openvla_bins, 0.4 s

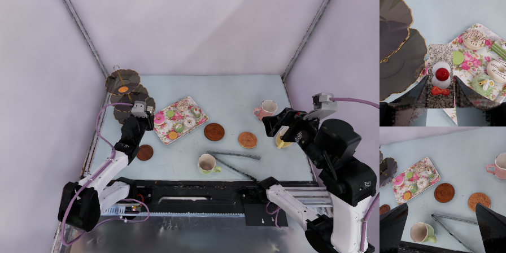R 281 -22 613, -19 -68 71, 95 5 30, 84. L -196 -53 931, 17 -72 67, 98 11 -14, 27. Camera 951, -2 -51 -86

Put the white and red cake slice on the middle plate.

128 128 128 128 128 128 255 94 136 110 134 129 132 71
